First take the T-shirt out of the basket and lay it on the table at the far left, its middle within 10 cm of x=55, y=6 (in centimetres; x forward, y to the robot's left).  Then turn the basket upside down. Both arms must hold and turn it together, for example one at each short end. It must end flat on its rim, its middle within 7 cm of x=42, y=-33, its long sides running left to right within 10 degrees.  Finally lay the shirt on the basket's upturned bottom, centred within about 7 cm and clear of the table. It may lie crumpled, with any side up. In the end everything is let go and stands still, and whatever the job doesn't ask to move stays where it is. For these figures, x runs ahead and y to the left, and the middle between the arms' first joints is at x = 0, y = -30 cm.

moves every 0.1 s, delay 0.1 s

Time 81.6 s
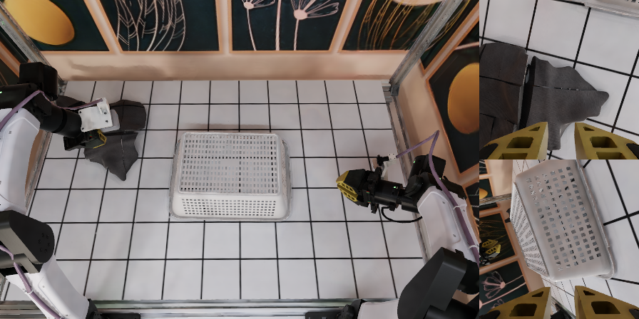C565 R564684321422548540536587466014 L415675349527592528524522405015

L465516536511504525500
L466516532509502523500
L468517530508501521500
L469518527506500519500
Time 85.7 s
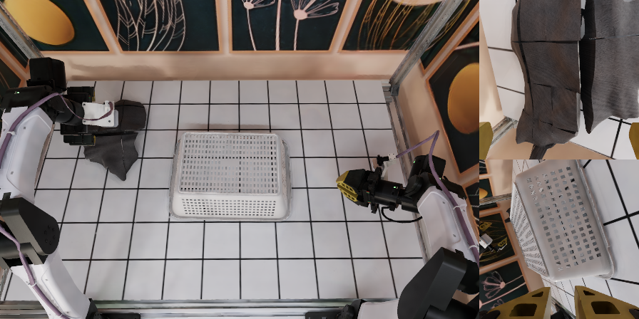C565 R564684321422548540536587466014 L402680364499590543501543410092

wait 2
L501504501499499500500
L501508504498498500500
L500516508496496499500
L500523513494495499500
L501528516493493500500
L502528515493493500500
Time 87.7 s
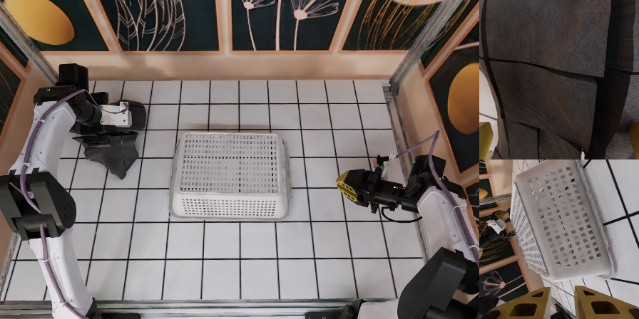C565 R564684321422548540536587466014 L403700373499594534509534406092

L498520510
L498518509
L498514508
L498513506
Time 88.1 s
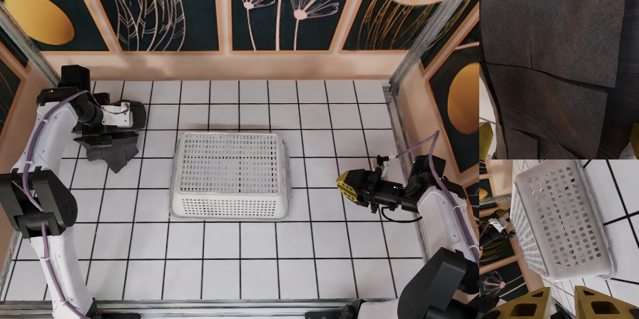C565 R564684321422548540536587466014 L403703374499594535509535407092

L498511505
L498510505
L498511504
L499509503
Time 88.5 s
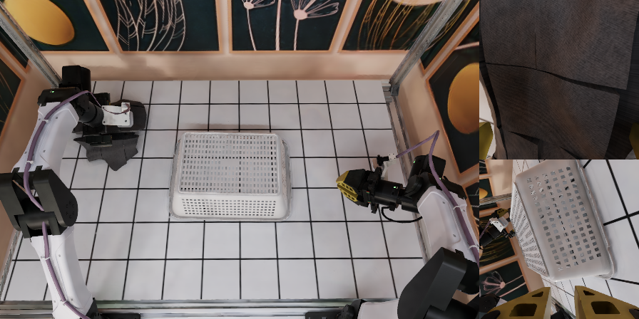C565 R564684321422548540536587466014 L403704375498594535509535407092

L499506503
L499503501
L500502500
hold
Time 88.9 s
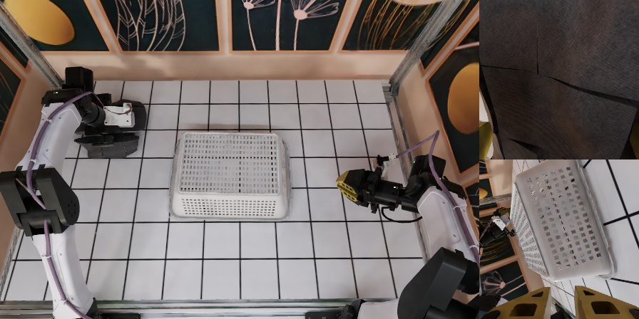C565 R564684321422548540536587466014 L402706376497594535510535407092

hold
hold
L500499499499500500460
L500499499500500500460
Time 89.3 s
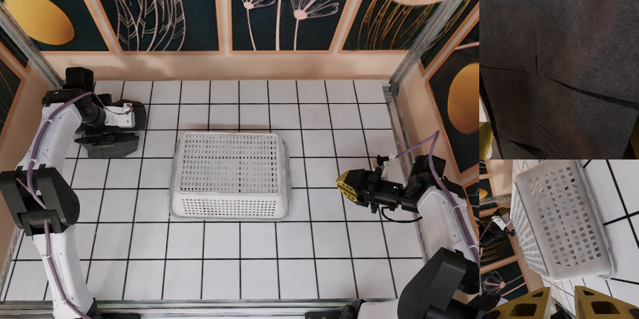C565 R564684321422548540536587466014 L402706376496593535510536407083

L500500498499500500460
L500501497499500500460
L500501497499500500460
L500501497499500500460
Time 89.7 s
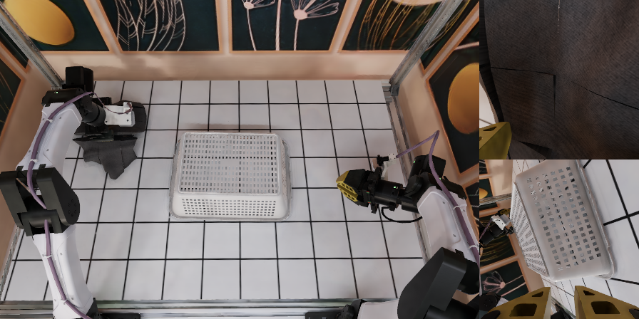C565 R564684321422548540536587466014 L402705377496593536510536407066

L500501497
L500501497
L500501497
L500501497
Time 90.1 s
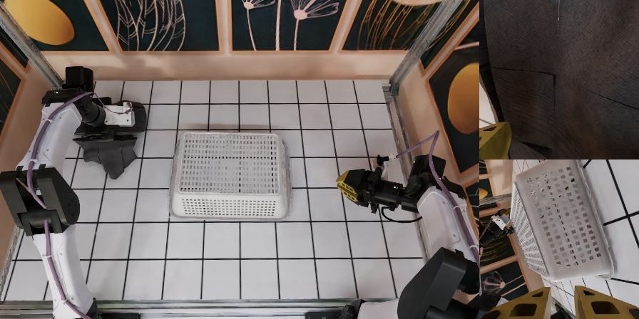C565 R564684321422548540536587466014 L402705377496593536510536407066

L500501497
L500501497
L500501497
L500500497
L500498497
L500496497
L501490495
L500483494
L501471490
L501459486
L500444483
L500429483504500500490
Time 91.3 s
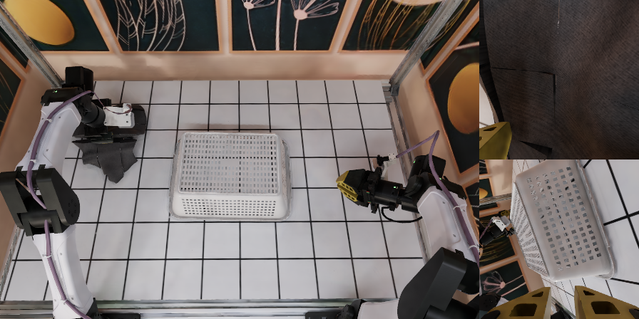C565 R564684321422548540536587466014 L402705373497595531510531406066

L499418487508500500490
L498424496511500501490
L499423499512501501490
L499434500512501501490
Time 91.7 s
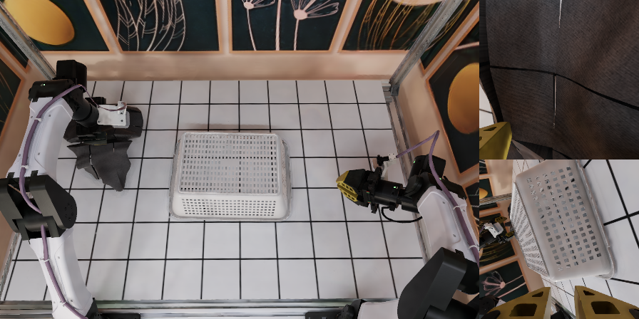C565 R564684321422548540536587466014 L403695368497596527510527404066

L499440499511501500490
L499448500510501500490
L499452504511501501490
L499455507512501501490
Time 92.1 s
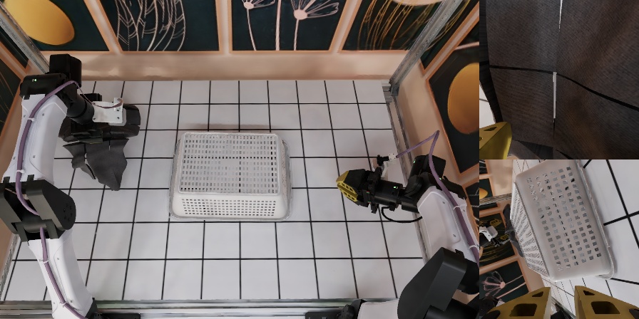C565 R564684321422548540536587466014 L403689366497596526510527404066

L499459508512501501490
L498459508512501501460
L498459509512501501460
L499462508512501500460
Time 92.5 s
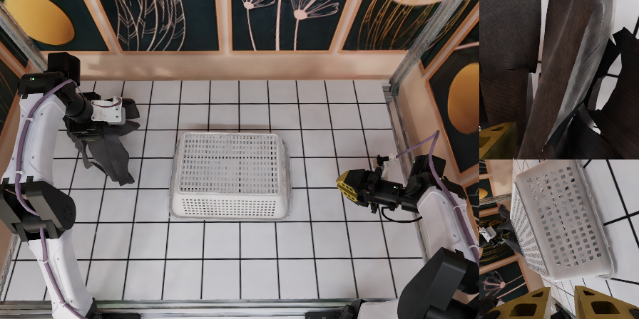C565 R564684321422548540536587466014 L403687366497596527510528404058

L499470506509501500460
L499484504506501500490
L499498505
L499507504
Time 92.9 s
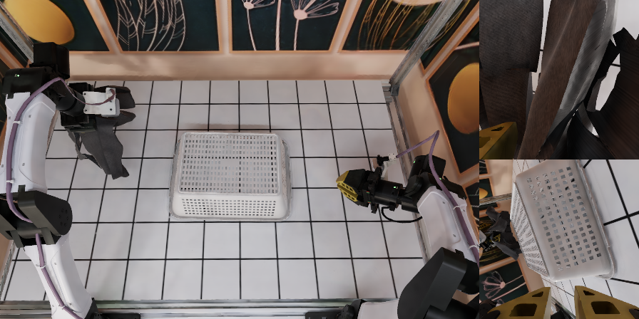C565 R564684321422548540536587466014 L403676366496593536509536407057

L499509504
L499508504
L499508503
L500508502
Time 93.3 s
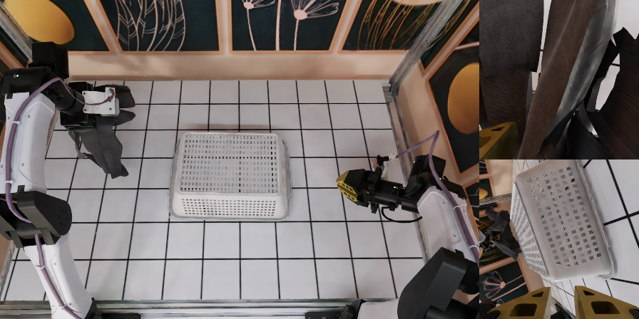C565 R564684321422548540536587466014 L403676367496593537509537408057

L500508501
L500507500
L500506500
L500506500
